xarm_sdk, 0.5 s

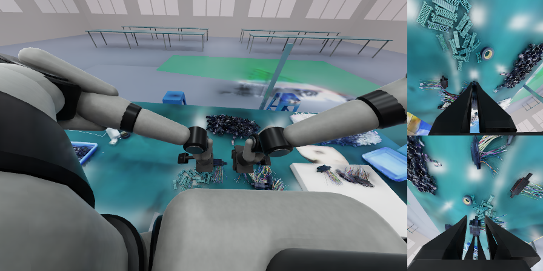R 326 -76 199, 36 17 -92, -93 0 -36, 35. L 334 43 174, 31 -17 -94, 95 0 32, 7. Base. Camera 61 62 650, 69 0 -73, 2 -100 1
right.set_servo_cartesian([326.2, -76.0, 198.8, -158.5, 9.2, -86.5])
right.set_gripper_position(330)
left.set_servo_cartesian([334.4, 43.3, 173.8, 161.4, 9.3, 86.6])
left.set_gripper_position(70)
base.move(0.0, 0.0, 0.0)

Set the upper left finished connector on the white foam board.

right.set_servo_cartesian([333.2, -51.8, 176.0, -161.7, 10.9, -86.1])
right.set_gripper_position(311)
left.set_servo_cartesian([334.6, 43.4, 173.9, 161.4, 9.3, 86.6])
left.set_gripper_position(0)
base.move(-0.1, 0.0, 0.0)
